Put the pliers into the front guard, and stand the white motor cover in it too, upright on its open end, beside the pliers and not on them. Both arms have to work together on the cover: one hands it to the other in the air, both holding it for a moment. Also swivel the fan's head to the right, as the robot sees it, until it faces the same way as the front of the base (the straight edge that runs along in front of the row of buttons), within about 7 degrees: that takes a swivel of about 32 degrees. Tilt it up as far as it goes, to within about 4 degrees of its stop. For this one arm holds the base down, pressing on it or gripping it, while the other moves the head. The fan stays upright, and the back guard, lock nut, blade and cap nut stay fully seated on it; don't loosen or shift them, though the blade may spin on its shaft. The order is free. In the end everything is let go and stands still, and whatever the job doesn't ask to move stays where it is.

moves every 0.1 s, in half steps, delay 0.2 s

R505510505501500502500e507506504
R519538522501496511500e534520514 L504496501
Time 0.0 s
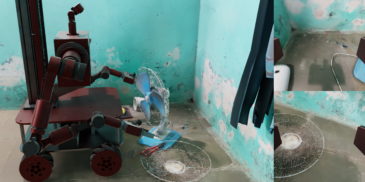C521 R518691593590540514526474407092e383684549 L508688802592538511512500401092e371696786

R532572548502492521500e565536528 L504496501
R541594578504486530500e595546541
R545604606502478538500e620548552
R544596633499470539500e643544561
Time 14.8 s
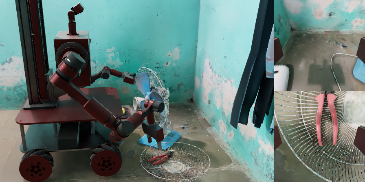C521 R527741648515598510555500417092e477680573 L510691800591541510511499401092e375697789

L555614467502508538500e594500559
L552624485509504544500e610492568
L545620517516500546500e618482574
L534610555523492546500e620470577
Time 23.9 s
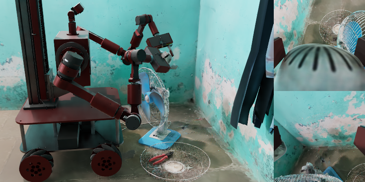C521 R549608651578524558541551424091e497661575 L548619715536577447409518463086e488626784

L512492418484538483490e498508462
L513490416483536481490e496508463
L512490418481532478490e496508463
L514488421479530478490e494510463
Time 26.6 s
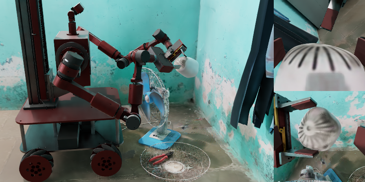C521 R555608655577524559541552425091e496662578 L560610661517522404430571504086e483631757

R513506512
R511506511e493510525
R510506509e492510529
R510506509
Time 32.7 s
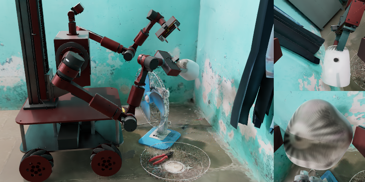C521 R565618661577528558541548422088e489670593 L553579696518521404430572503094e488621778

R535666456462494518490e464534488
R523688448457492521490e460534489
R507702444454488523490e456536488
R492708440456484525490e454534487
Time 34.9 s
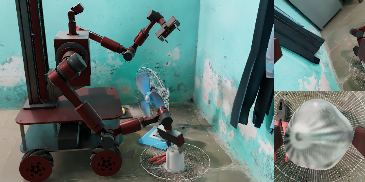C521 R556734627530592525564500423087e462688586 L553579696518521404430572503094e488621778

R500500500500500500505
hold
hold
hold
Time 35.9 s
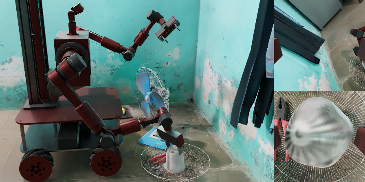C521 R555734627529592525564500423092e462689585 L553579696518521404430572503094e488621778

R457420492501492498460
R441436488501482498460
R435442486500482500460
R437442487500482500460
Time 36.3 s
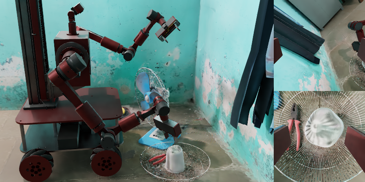C521 R549717626529592527567500426062e463688584 L553579696518521404430572503094e488621778

R435444486498482499464
R436444484498482499478
R465466492500490500500
R494492498
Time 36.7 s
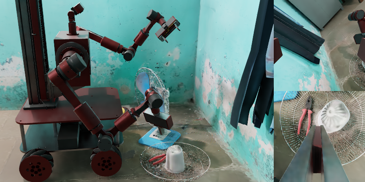C521 R534705623525592530577500436000e462688579 L553579696518521404430572503094e488621778

hold
hold
R501502502501498498500e499500498
R507504512501494496500e497502495
R513508528502490492500e498502493
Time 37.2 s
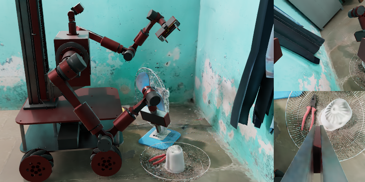C521 R532702623524592531579500439000e462688578 L553579696518521404430572503094e488621778

R517516542503484488500e495502488
R518520555504480485500e494504486
R517526565507478483500e492504483
R513530572509476484500e493502481
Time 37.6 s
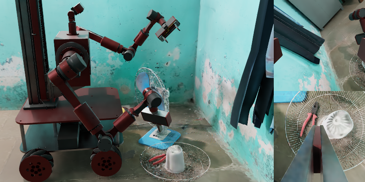C521 R535704630527590535584495446000e461689576 L553579696518521404430572503094e488621778

R508536577509474484500e494502478
R505540580511474482500e492502475
R497544578513476485500e490502475
R489550576514480485500e491502473
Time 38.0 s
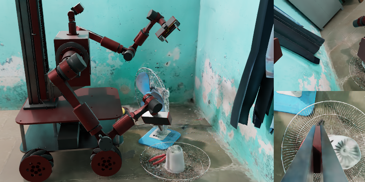C521 R537712649531582549593485465000e459689571 L553579696518521404430572503094e488621778

R486552567514482487500e490500470
R481554559514484487500e491500473
R483554547511490489500e489500472
R485552533511494491500e491498473
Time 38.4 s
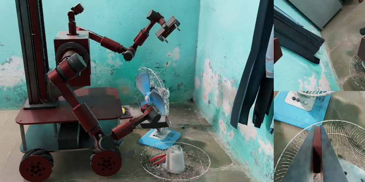C521 R534722663531574560595480476000e458690566 L553579696518521404430572503094e488621778

R483554524511494491500e491498473
R488550513511498491500e490498475
R491546504508500492500e492498477
R492540498504500495500e495498482
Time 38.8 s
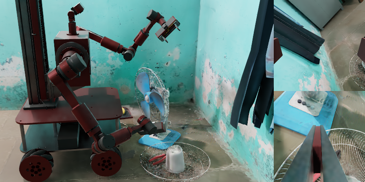C521 R531733670533565568594474479000e456689560 L553579696518521404430572503094e488621778

R495534495503502497500e497498487
R497524495503502497500e497498489
R499514496e498498493
R501504498e499500498
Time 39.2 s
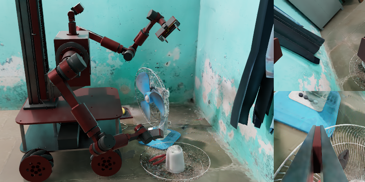C521 R529742670536561570593472477000e454689556 L553579696518521404430572503094e488621778

hold
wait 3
L501502502501500502500e499500502
L503508505500498506500e499504504
L506512508497494510500e498512508
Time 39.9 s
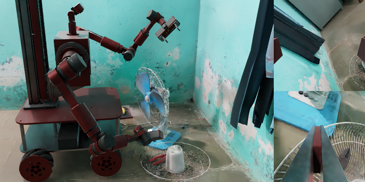C521 R529743670536561570593471477000e454689556 L553580696518521404430571503094e488621778

L509518513498492514500e497516510
L512528518497492518500e494520513
L514534523496490522500e493526517
L516540525496486528500e490530520
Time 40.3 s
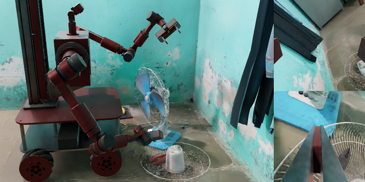C521 R529743669536561570593471477000e454689556 L555583698520522404422563498094e487625780

L515544529496484530500e490534522
L514550531493484531500e487538523
L516556533492482535500e484542527
L515560535491480539500e482542528
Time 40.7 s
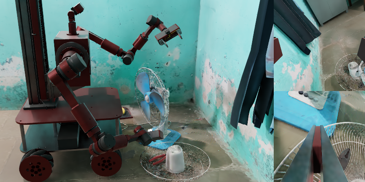C521 R529743669536561570593471477000e454689556 L557591703525523406412546488094e486631784

L511562536491480541500e479544530
L508568538491480541500e477546531
L506570539490480543500e475546530
L503572540488478542500e471548531
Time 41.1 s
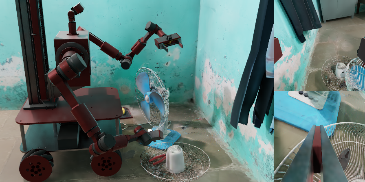C521 R529743669536561570593471477000e454689556 L560605712532525409405513470094e481641791

L499572539488478542500e468548533
L496574536488478544500e466546532
L492572535485476546500e464546533
L488574534486478544500e462546533
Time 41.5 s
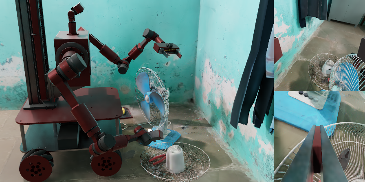C521 R529743669536561570593471477000e454689556 L560619719538528412412482457094e475650797

L486574534486478542500e460542532
L483572533486478544500e458540532
L479568530484478541500e458538530
L476566527485480539500e457536529
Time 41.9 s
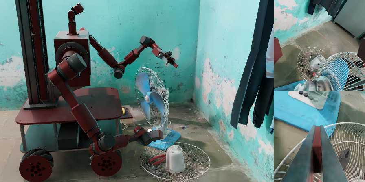C521 R529743669536561570593471477000e454689556 L557634726543531415432449447094e466660804

L474564526485480539500e457532529
L473560524485480537500e457530527
L471556521486482536500e458526526
L472552519486484534500e460524524
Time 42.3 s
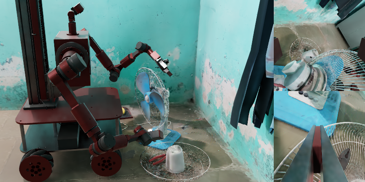C521 R529743669536561570593471477000e454689556 L551649732546535419464423447094e456668811

L471548515487484532500e463522523
L472544513488486530500e463518521
L474540511489488526500e468516518
L476534510490488522500e470514517
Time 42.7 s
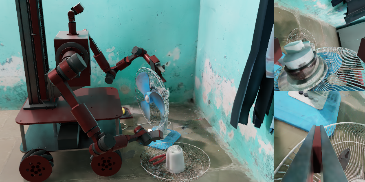C521 R529743669536561570593471477000e454689556 L545658735547538420488413452094e449673815

L479530509492490521500e473512515
L481524509493492517500e480508513
L486518506494492513500e483508510
L491516504497494510500e488504507
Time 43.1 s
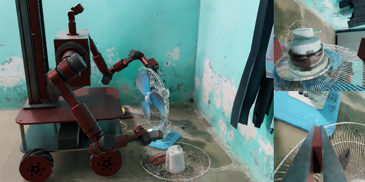C521 R529743669536561570593471477000e454689556 L540664736547539421506409459094e443675818

L495508503e495502505
L498504501e498500501
hold
hold
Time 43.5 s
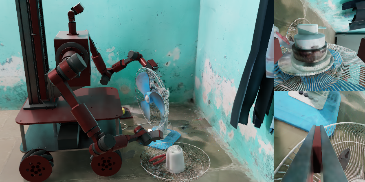C521 R529743669536561570593471477000e454689556 L538666737547540422512409461094e440676820

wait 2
R504506509 L501506498
R507512519 L502512492
R508514523 L503514490
R508512523 L503512490
R508512523 L501512490
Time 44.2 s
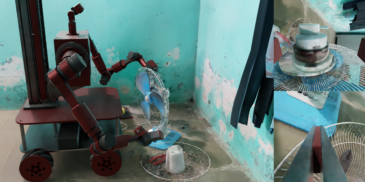C521 R530745671536561570593471477000e455689558 L538668736548541422513409461094e440677819

R508512523 L501514490
R510512525 L503514490
R506508516 L502510494
R506508516 L500508494
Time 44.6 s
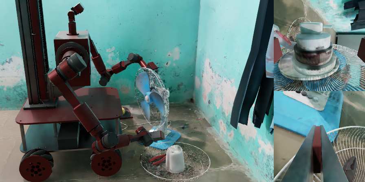C521 R532748676536561570593471477000e457690563 L539671734548541422513409461094e439678818

R509512521 L503510490
R508512523 L503512488
R508512523 L503512490
R510512524 L503510490
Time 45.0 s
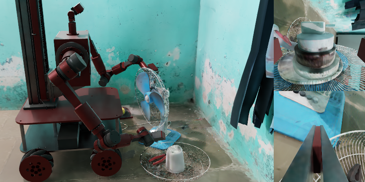C521 R533751681536561570593471477000e459690568 L539673732548541422513409461094e439679816

R510512524 L503510490
R508512523e497504532 L503512490
R504508516e494506523 L502508494
R503506518 L504504493
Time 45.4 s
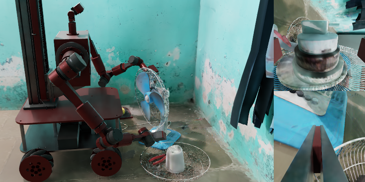C521 R536753685537561570593471477000e461690573 L540675731548541422513409461094e439680814

R507512521 L505506489
R507512521 L505506489
R507510521 L505506491
R505508520 L507504491
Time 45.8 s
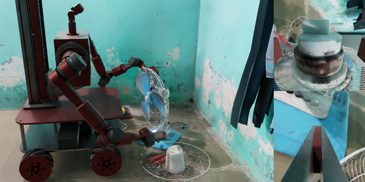C521 R536755689536561570593471477000e461691578 L540677729548541422513409461094e439680813

R505508518 L505504491
R505506512 L504502495
R502504509e491504516 L504504493
R500506506e489506516 L505506489
